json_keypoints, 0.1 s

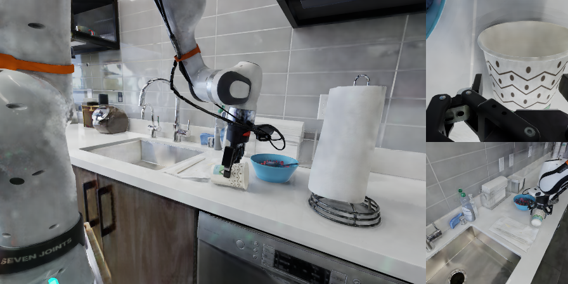R 487 38 211, -6 9 -99, -89 -45 2, 88. Camera 19 -429 460, 62 75 -21, 78 -63 3
{"arm": {"points": [494.7, 28.0, 330.0, 535.7, 62.8, 209.8, 439.2, 13.8, 211.5]}}

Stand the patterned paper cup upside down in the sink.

{"arm": {"points": [458.5, 80.3, 331.1, 521.2, 78.8, 215.3, 424.7, 29.9, 214.3]}}
